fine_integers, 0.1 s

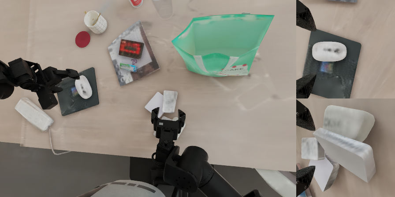R 322 -70 36, 58 9 -81, 9 98 17, 79. L 425 362 114, 0 0 -100, -50 87 0, 92. Camera 297 -200 851, 8 26 -96, 2 -96 -26
32158,-7049,3574,1846,25183,1849,7863,42514,36181,11435,8152,-30302,-11,9212

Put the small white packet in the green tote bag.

32031,-6868,3072,1856,25260,1846,3866,42523,36175,11438,8152,-30305,-8,9212
